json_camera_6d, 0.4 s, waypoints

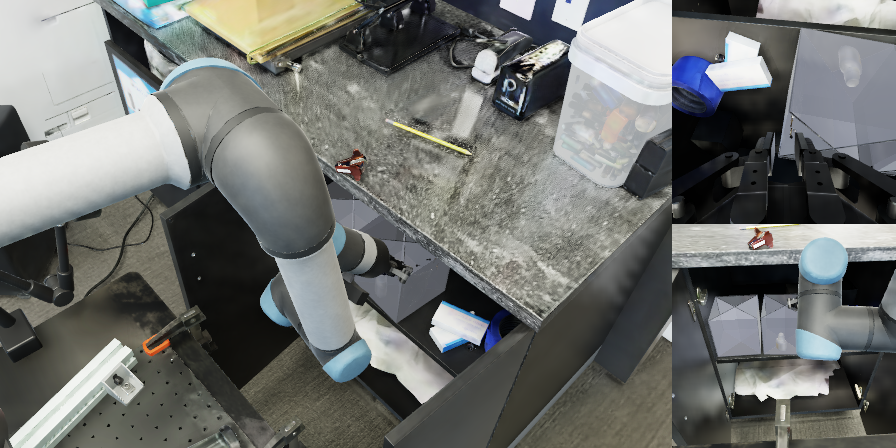R 127 86 1247, 56 21 80, -68 -44 59, 19. Camera 1179, 0 -68 -74
{"arm": {"position": [0.127, 0.086, 1.247], "rotation": [-0.478, 0.872, 0.104, -0.679, -0.442, 0.586], "gripper": 0.019}}

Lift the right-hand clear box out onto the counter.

{"arm": {"position": [0.161, 0.073, 1.270], "rotation": [-0.489, 0.810, 0.324, -0.618, -0.583, 0.527], "gripper": 0.019}}
